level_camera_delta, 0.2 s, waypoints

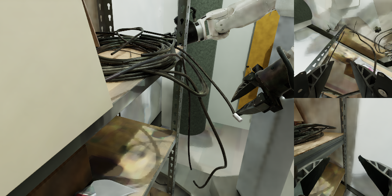R 33 204 822, -95 29 -9, -9 4 100, 78. L 235 282 498, -57 77 29, -6 31 -95, 46. Camera 170, 0 46 89, 100 1 0

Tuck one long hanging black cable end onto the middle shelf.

L466550543478529503501
